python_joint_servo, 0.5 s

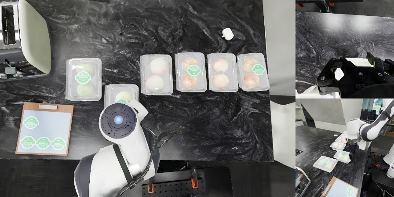R joints 21 6 4 -138 6 139 21, 421 209 54, -12 3 -99, 6 100 3, 68. Camera 461 173 700, 12 -11 -99, -6 -99 11
arm.servo_j([0.360, 0.108, 0.071, -2.415, 0.110, 2.433, 0.373])
arm.gripper.move(0.068)

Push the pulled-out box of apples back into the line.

arm.servo_j([0.323, 0.332, 0.035, -2.083, 0.058, 2.297, 0.328])
